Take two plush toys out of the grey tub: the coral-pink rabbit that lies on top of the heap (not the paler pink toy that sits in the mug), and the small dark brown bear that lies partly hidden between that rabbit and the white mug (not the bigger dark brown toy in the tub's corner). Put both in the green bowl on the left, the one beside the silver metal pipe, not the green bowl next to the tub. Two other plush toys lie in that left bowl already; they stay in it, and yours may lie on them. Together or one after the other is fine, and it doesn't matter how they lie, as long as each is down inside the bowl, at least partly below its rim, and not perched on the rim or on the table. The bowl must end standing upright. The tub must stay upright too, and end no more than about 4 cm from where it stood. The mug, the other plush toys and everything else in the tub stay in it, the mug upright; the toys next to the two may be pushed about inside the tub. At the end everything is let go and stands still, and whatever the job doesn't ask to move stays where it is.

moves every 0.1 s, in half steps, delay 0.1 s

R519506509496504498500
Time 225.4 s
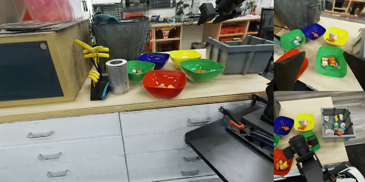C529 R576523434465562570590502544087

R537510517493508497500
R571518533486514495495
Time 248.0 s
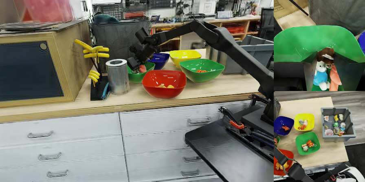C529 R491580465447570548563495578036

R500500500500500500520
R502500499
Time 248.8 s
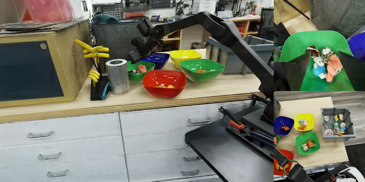C529 R495569462447570548563495578062

R524434478
R519444482
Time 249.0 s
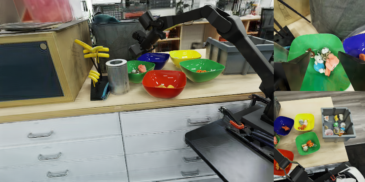C529 R497561460447570548563495578062

R513460488
R510472493
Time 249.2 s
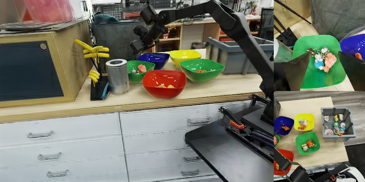C529 R499556459447570548563495578062

R506484498
R502496499
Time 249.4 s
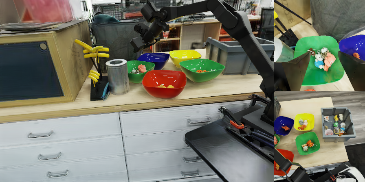C529 R499554458447570548563495578062

hold
hold
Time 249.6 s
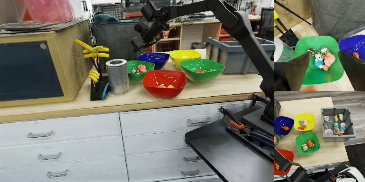C529 R499554458447570548563495578062

hold
hold
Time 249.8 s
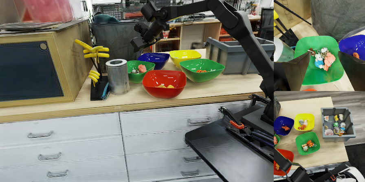C529 R499554458447570548563495578062

hold
hold
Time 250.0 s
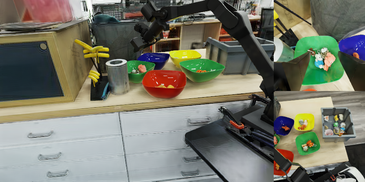C529 R499554458447570548563495578062

hold
hold
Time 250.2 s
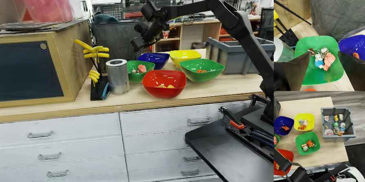C529 R499554458447570548563495578062

hold
hold
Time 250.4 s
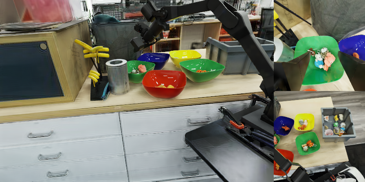C529 R499554458447570548563495578062

hold
hold
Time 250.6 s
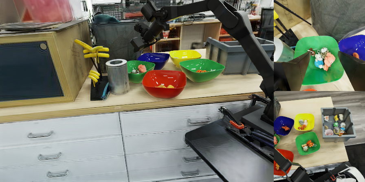C529 R499554458447570548563495578062

done
